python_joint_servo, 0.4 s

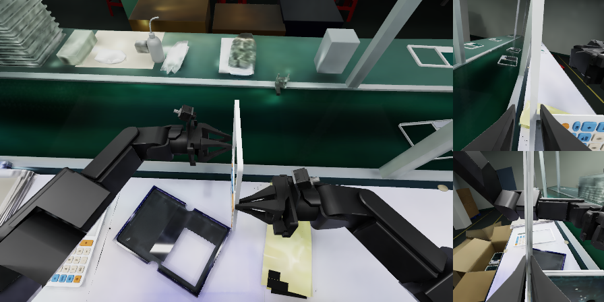R joints 0 31 32 -106 -41 53 12, 324 -8 268, 1 100 0, 98 -1 -18, 5. L joints 24 -22 -34 70 39 -69 -5, 490 18 230, 1 -100 -1, -98 -1 20, 28. Torso joints 0. Base. Camera 220 23 651, 50 -1 -86, 0 -100 1
right.servo_j([0.006, 0.542, 0.566, -1.858, -0.718, 0.923, 0.202])
right.gripper.move(0.005)
left.servo_j([0.412, -0.386, -0.586, 1.222, 0.682, -1.196, -0.080])
left.gripper.move(0.028)
torso.move(0.000)
base.move(0.000, 0.000, 0.000)

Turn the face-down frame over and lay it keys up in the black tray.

right.gripper.move(0.000)
left.servo_j([0.412, -0.378, -0.587, 1.229, 0.682, -1.195, -0.080])
